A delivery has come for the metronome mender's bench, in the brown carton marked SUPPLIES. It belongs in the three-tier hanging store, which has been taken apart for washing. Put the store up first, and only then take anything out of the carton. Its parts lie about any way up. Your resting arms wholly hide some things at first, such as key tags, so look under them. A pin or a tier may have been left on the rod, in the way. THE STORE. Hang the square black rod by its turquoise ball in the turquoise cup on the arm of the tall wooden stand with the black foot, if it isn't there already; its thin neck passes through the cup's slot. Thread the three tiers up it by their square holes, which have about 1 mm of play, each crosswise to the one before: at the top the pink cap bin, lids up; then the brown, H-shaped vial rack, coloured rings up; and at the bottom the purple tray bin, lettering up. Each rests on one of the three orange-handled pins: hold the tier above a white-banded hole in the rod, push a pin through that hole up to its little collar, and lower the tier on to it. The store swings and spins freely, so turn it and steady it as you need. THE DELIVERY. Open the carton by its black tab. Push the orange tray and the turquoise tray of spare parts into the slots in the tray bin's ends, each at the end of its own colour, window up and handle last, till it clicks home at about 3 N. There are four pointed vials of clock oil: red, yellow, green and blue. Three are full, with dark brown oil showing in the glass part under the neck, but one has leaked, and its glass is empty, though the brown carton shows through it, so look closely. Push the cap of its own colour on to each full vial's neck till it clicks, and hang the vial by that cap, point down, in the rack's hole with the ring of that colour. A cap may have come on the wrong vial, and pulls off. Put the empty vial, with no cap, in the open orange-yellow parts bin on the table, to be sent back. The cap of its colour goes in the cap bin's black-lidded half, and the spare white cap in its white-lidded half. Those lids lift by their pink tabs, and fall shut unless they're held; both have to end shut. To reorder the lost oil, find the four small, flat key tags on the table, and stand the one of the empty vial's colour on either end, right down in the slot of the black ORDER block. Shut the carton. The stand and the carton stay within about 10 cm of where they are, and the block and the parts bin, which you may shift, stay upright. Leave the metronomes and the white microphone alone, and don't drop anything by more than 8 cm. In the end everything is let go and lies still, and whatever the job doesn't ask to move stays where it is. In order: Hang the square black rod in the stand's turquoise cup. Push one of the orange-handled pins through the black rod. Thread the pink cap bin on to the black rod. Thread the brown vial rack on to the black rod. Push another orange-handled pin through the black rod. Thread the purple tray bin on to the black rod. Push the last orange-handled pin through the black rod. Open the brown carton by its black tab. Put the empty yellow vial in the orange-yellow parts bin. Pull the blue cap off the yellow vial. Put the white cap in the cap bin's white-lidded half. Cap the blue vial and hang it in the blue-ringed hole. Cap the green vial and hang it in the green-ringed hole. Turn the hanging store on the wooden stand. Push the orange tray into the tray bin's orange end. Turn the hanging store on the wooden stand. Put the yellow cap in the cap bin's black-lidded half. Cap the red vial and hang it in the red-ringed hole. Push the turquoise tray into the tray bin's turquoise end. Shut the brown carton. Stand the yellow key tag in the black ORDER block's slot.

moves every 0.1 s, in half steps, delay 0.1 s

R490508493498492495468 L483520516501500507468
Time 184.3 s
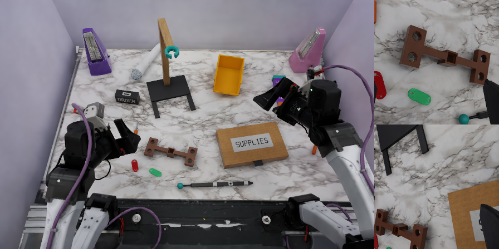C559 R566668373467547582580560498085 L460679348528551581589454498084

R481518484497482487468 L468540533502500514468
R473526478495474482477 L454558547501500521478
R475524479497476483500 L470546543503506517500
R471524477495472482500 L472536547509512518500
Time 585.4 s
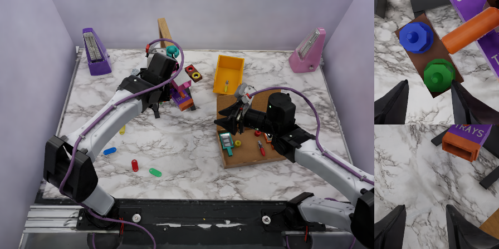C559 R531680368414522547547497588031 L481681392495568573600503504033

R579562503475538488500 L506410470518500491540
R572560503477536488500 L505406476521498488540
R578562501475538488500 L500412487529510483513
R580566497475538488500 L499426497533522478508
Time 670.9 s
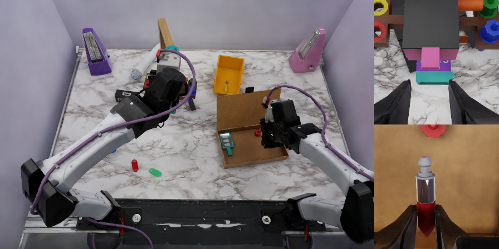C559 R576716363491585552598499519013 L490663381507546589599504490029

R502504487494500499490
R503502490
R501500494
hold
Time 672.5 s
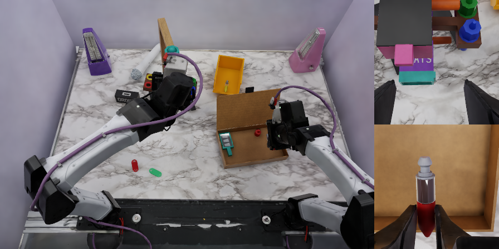C559 R582713360492585552599500516013 L498663379510543589599502487053

R558488482492490498490 L561564495503490499500
R570486486492490498490 L571564488505492498500
R579492490494490499490 L582562487506492496500
R573500492494484499490 L582556492507490495500
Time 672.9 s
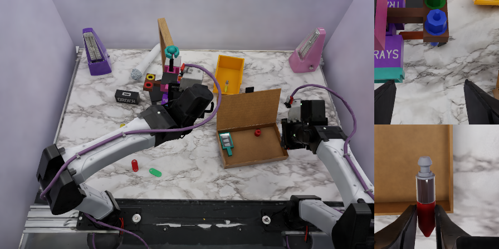C559 R593709359494585552599500513013 L508670377511542590599502487053

R568510494493484501490 L580548495508490493500
R565520503494482499490 L579546499508490493500
R565526512497482501490 L580540502508490493500
R566528520502482501490 L583536503509490491500
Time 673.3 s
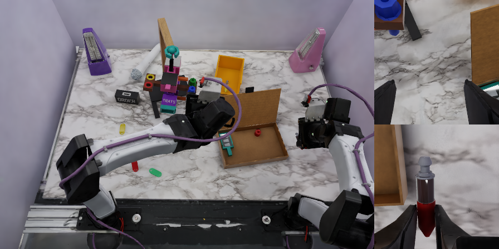C559 R606709359494586550599499513013 L521679375510541590599502488053

R570532526504484500490 L584540506508490493500
R571536533508484497490 L581544507508490493500
R571538537508484497490 L579546508507492495500
R545528527505486498490 L581548509507492495500
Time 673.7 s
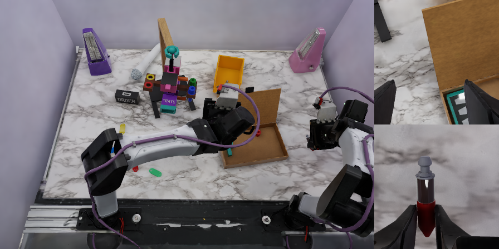C559 R618714360493587548599500514013 L534685375510539591599500489053

R521512517505488498490 L581548511507492495500
R498502508504490497490 L581548511506492496500
R493498505503492499490 L579554512505492498500
R493500505503494499490 L575556511504494502500
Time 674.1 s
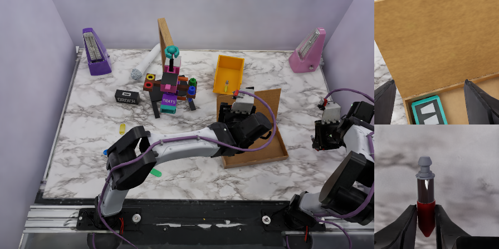C559 R622717361493587548599500515013 L547691377510537592599498490053

R493498505503494499490 L569558510503494504500
R493498505503494499490 L570560508503494504500
R495498506503494499490 L566562506504494506500
R496500504503494499490 L560560505504494506500
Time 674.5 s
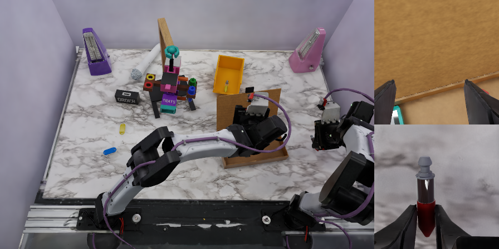C559 R622717362493587548599500516013 L560698380510536593599496491053

R496500504503494499490 L540554500502494510500
R496500504 L527550500502494510500
R496500503 L521544499502494510500
R498500504 L519542498502494510500
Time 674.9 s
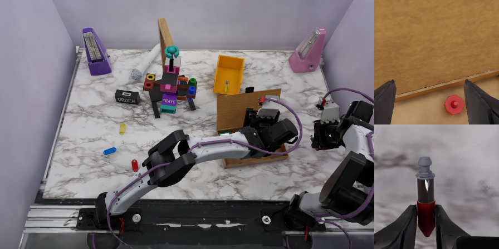C559 R622717362492587548598499518013 L569703381510535593599495491053

L517544497501496512500
L512546495501496512500
L507544495500496513500
L505542494501496512500
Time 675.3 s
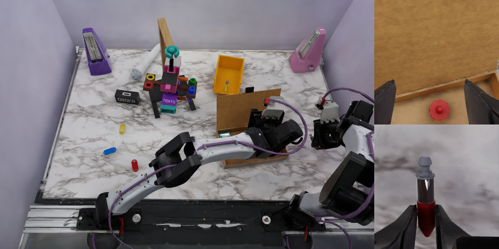C559 R622717363492587549598499519013 L573705382510534593599495491053

L505540494499496511500
L504540493499496511500
R499502497 L504538493499496511500
L497536492501496512500
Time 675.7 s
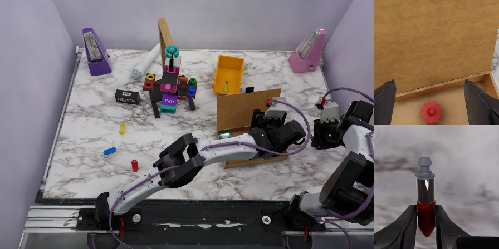C559 R622717363492587549598499519013 L575706383510534593600495492053

L494536490501496512500
L491534491501496512500
L491534491501496512500
L491534491499496511500
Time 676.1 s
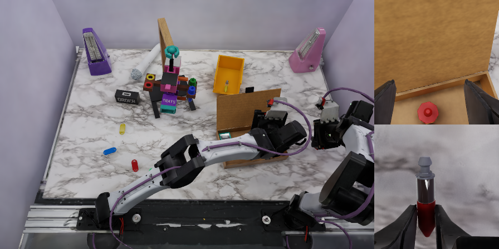C559 R622717363492587549598499519013 L576707382510534593600495492053

L490534493499496511500
L493530492499498511500
L494520495501498507500
L496504498
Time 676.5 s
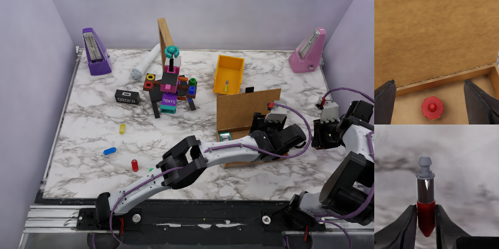C559 R622717363492587549598499519013 L575711382507535593600499492053

L497496501
L497496501
hold
hold
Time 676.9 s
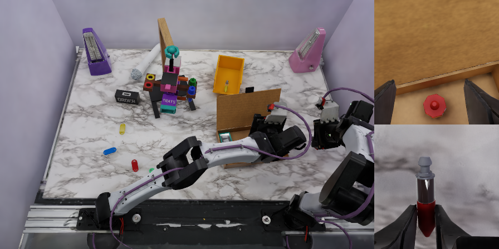C559 R622717363492587549598499519013 L575711381506534594600500493053

hold
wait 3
L500496500
L502492501
L502492501
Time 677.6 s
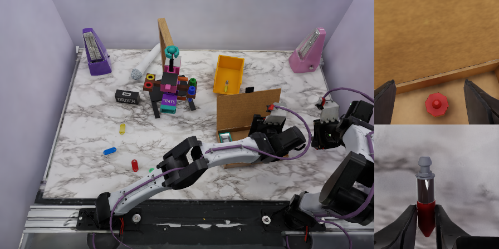C559 R622717363492587549598499519013 L575712381506535594600501493053

L504490502
L502492501
L502492501
L502492501
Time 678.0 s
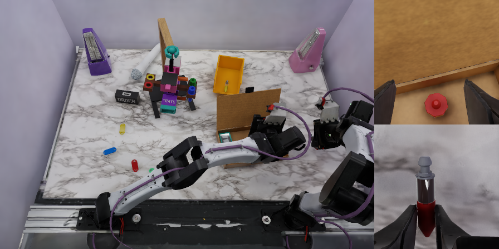C559 R622717363492587549598499519013 L575712381506535594600501493053

L502492501
L500492500
L500498504493514501482
L499504511485528504482
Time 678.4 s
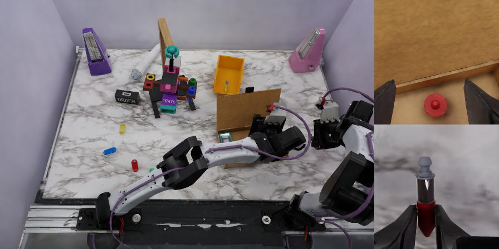C559 R622717363492587549598499519013 L575712381506535594600501493051

L503506508480538504487
L513498509478544500500
L521494506481540497500
L526500497483538498500
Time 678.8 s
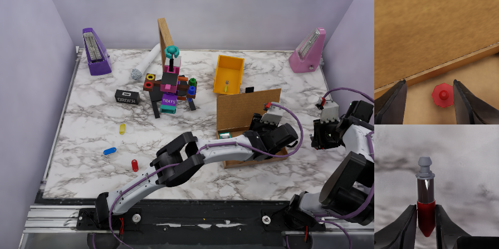C559 R622717363492587549598499519013 L573714381517543589598503480036

L526506488484534501500
L522510487487528503500
L515504492491520500500
L509498500496512500500
